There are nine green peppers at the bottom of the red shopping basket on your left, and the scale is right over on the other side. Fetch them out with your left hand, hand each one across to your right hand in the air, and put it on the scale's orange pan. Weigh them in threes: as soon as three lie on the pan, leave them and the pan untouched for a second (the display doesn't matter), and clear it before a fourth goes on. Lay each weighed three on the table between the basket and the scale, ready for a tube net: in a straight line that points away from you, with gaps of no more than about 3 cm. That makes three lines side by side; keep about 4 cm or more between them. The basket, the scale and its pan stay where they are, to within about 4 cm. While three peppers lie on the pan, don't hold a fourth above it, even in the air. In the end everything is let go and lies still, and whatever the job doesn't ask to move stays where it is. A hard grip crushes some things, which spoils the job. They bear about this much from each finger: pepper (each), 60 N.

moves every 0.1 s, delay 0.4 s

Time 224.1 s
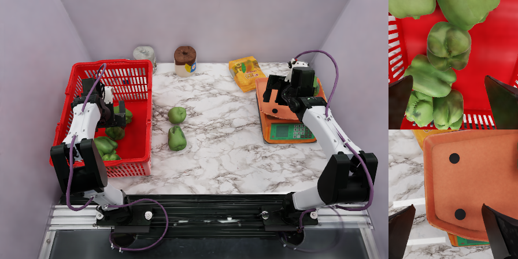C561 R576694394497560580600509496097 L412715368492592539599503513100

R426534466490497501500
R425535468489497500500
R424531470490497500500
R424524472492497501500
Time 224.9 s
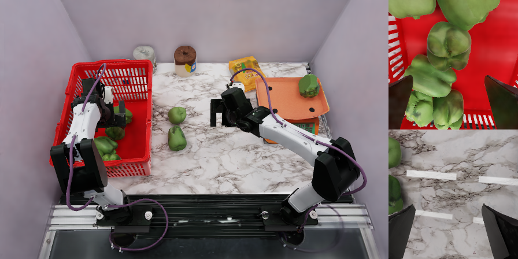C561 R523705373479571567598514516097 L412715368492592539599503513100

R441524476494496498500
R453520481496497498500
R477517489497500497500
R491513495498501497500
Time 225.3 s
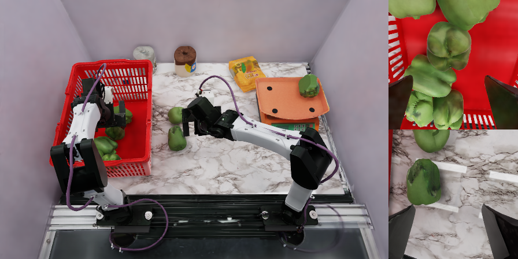C561 R497709365471574560595518525097 L412715368492592539599503513100

R500512497499502496500
R503512498499502496500
R502511498499502496500
R502511498499502497500
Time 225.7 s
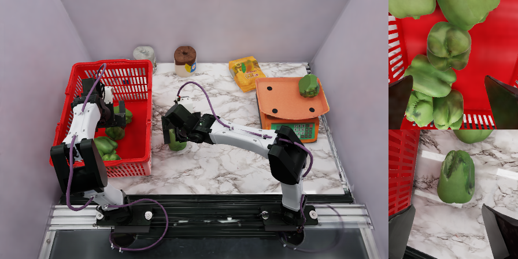C561 R481712359466576556593520530097 L412715368492592539599503513100

R502511498499502497500
R502509497
R501505498
R501503498
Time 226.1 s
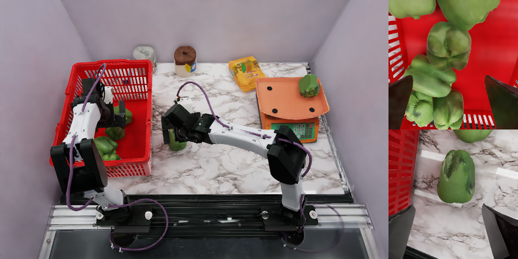C561 R482713359467576556594519529097 L412715368492592539599503513100

hold
hold
hold
R496508509502500501500
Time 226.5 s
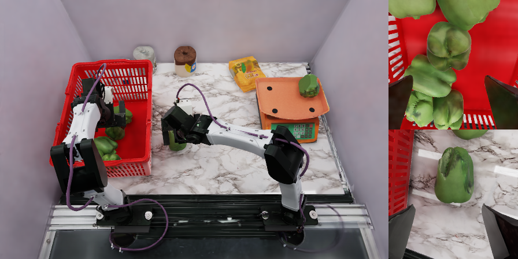C561 R482715359470577556595517528097 L412715368492592539599503513100

R491515518503500503500
R487531524503500503500
R486543528503501502500
R490544525
R492540521501500500500
R494527515
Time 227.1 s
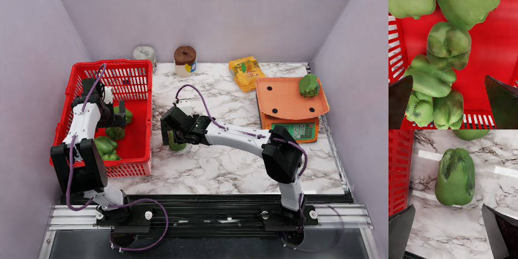C561 R480717360470577557595517527097 L412715368492592539599503513100

R494518513
R494510512502498502500
R495507511502498502500
R497505510
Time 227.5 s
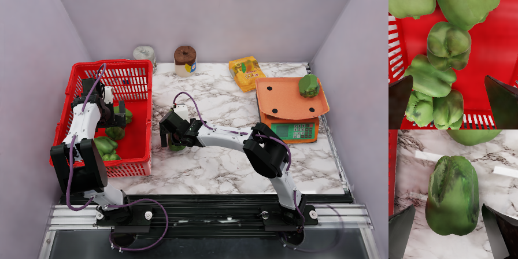C561 R478731365472577557595516526097 L412715368492592539599503513100

R498502508
R498498508
R498498507
R499499507
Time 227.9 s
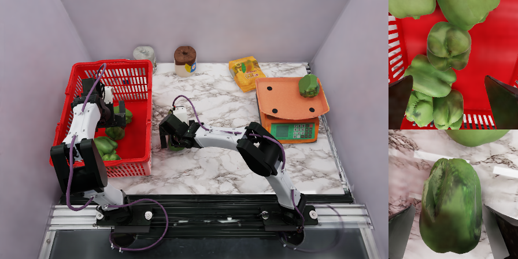C561 R477737366473578557595515526097 L412715368492592539599503513100

R499499507
R499499506
R499500503
R498500499
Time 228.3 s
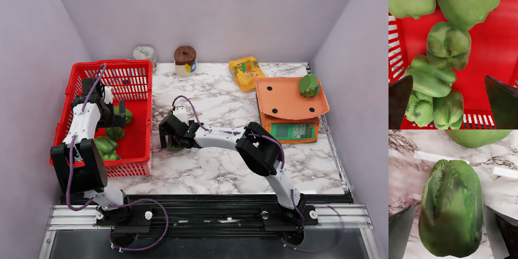C561 R477738366472577557595515526097 L412715368492592539599503513100

R498500498
R499501498
hold
hold
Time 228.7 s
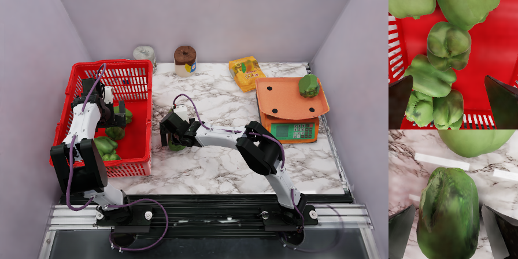C561 R477737369471576558595516527097 L412715368492592539599503513100

hold
R501501500500501500460
R501500500500501500460
R501501500500501500460
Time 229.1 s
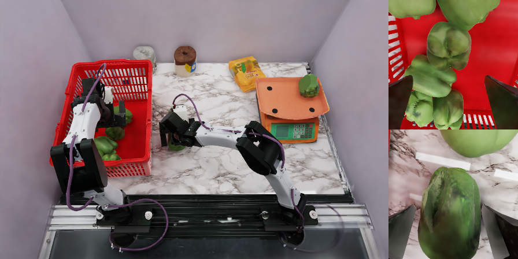C561 R477737369470576557595516527097 L412715368492592539599503513100

R501500500500501500460
R501500500500501500460
R501500500500501500460
hold
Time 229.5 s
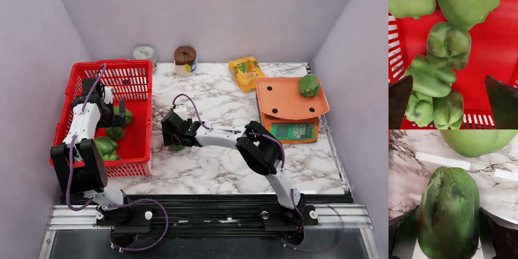C561 R477737369470576557595516527076 L412715368492592539599503513100

hold
R500492500499501501490
R499483499499502502490
R504469499498508509490
R508455498498513515490
R512460499499522509490
R510466502502528502490
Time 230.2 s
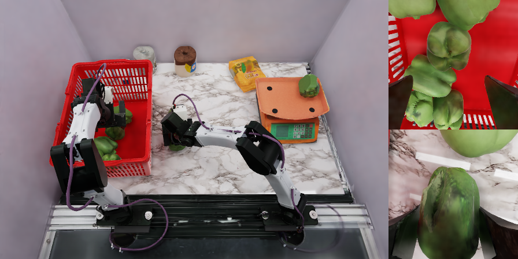C561 R477737369470576557595516527075 L412715368492592539599503513100

R499478508504521496490
R492492509504510492490
R493506505502503493490
R498511503501501494490
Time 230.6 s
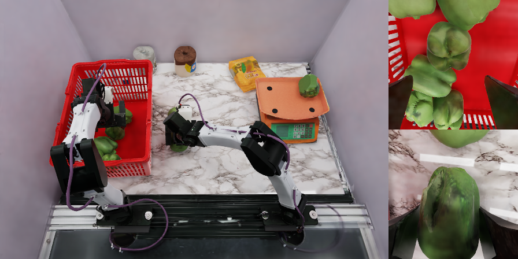C561 R480734367474578557597521515075 L412715368492592539599503513100

R501502503502501497490
R498490505504501500490
R496484506504501501490
R496484506504501501490
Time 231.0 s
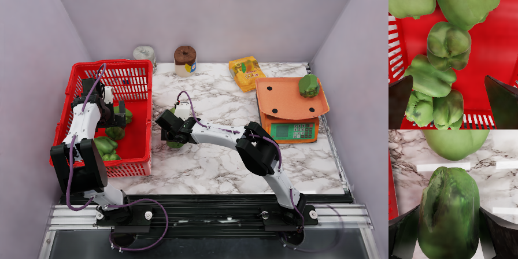C561 R477734369484578561598517504075 L412715368492592539599503513100

R496484505504501501490
R496484506504501501490
R496485505504501501490
R497488503503500501490
R499493500
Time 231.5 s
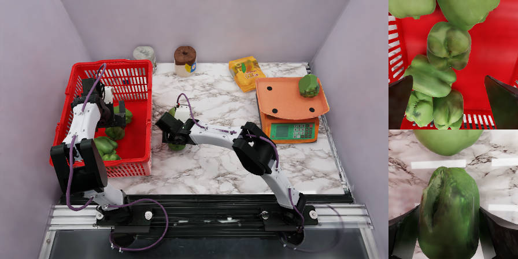C561 R478737369486579560599515503075 L412715368492592539599503513100

R500495499
R499496498
R499496498
R499496498
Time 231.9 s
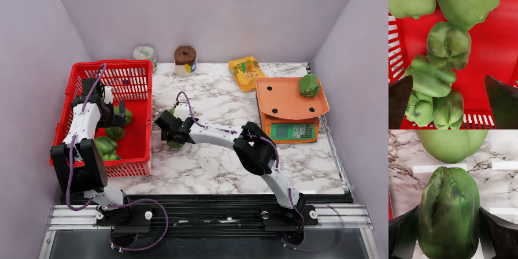C561 R477734371486577562599516503075 L412715368492592539599503513100

R500496499
R501496500
R501497500
R501497500
R501498500
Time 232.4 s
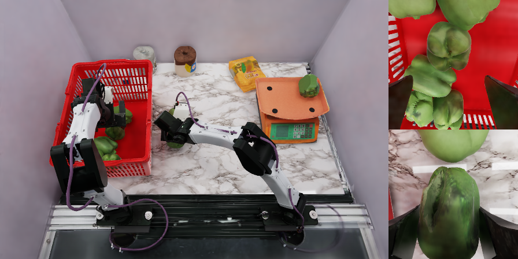C561 R477734370486577563599515503075 L412715368492592539599503513100

hold
R501502500
R502503499
R501503499
R501503499
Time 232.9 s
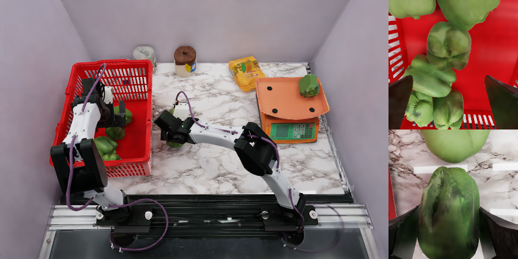C561 R477733371485576563599516503075 L412715368492592539599503513100

hold
hold
R499506501
R497511501501500501490
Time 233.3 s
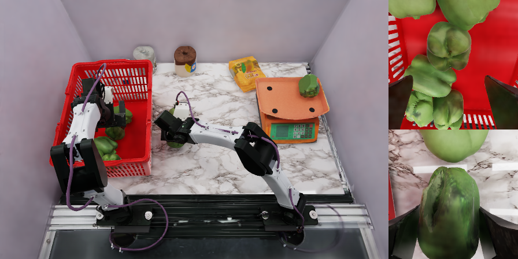C561 R477733370486576563599516503075 L412715368492592539599503513100

R498515501
R499518500500500500490
R499514501
R497510502
R497510502
R498510501
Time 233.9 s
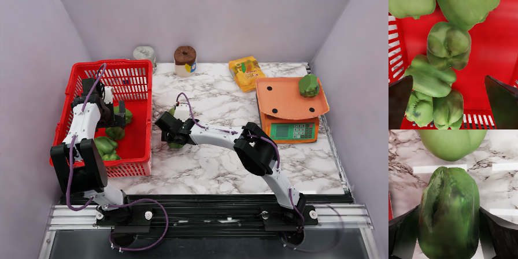C561 R478735370486576563599516503075 L412715368492592539599503513100

R498510501500500500514
R498510501499500499512
R499510501499500499511
R501511499
